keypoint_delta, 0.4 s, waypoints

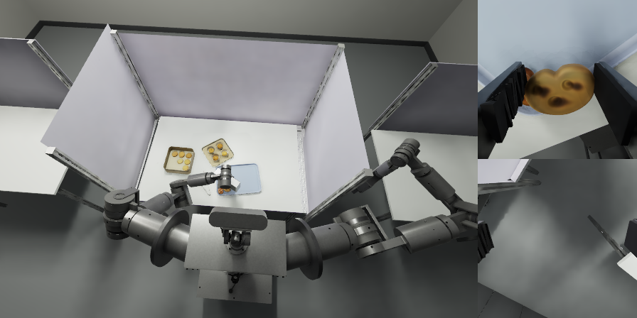R 635 1057 392, 0 100 1, 81 -1 58, 96. L -58 1366 494, 0 100 0, 82 0 -57, 46. Camera 1428, 1 89 46, 100 -1 0

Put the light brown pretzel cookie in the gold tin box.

L367466564505499523495499477
